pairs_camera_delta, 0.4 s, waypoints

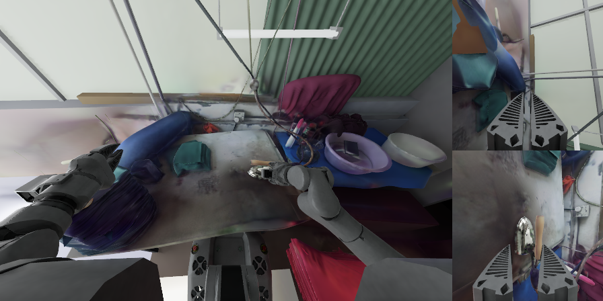R 246 118 695, 2 12 99, 3 -99 12, 81. L -387 -6 449, -24 -48 85, 0 -87 -49, 17. Base. Head 0 47. Camera 755, 0 -67 -74

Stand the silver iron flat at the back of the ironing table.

R: position x=+0 y=+0 z=+0 rotation rx=+0.0 ry=-0.1 rz=-0.1 grip=-1 | L: position x=+0 y=+0 z=+0 rotation rx=+0.1 ry=+0.0 rz=+0.1 grip=+1 | base forward=+20 left=-3 turn_left=+0.0 | head pan=+0.0 tilt=-0.1
